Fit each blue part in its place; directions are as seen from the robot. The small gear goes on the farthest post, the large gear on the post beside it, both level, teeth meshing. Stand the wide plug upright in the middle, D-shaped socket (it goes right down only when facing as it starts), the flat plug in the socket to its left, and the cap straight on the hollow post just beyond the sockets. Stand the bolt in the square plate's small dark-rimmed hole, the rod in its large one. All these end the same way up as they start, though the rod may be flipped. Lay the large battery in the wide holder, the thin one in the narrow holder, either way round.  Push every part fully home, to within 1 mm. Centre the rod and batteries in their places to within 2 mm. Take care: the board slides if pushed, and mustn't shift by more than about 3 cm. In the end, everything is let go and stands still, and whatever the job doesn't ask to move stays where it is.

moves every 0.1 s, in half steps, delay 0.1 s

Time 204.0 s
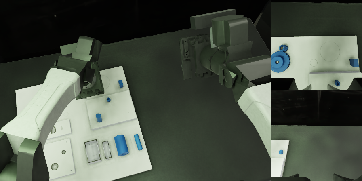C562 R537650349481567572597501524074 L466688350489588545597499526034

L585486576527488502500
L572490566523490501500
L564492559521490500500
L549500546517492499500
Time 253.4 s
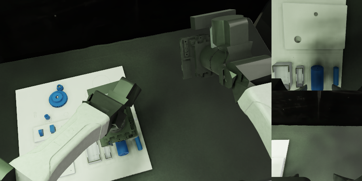C562 R537650349481567572597501524075 L486692309500597523596493528053

hold
L499518498497500503508
L500536494491502508508
L497544491489502509505
L495540490489500509500
L493522496494500506500
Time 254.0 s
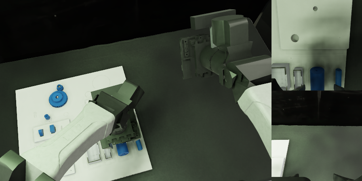C562 R537650349481567572597501524075 L487697309497598518596498527061

L492514498
L494506498
L494502498
L494504498
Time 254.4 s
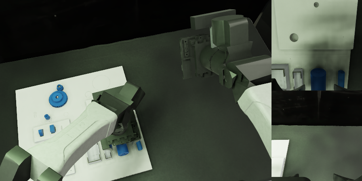C562 R537650349481567572597501524075 L486699308496598517596499528061

L494504498
L494504498
L494502498
L495502496
L497502497
L497502497
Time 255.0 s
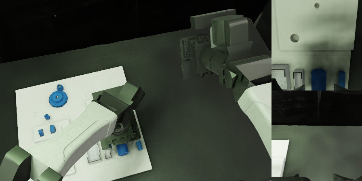C562 R537650349481567572597501524075 L486699308495598517596500528061

L497502497
L497502497
L497502497
L497502497
L499502498
L499502498
L499502498
L499502498
L499502498
L499502498
L499502498
L499502498
L499502498
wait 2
L499502498498500499461
L501500498498500499461
L500500500498500499477
L500500500498500499493
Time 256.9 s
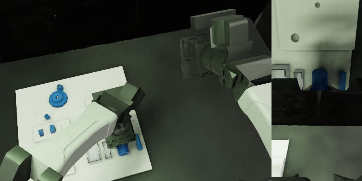C562 R537650349481567572597501524075 L486699308495598517596500528029

L500500500498500499493
L500500500498500499493
L504460507511500493490
L508420515523500486490
L496406507514500488490
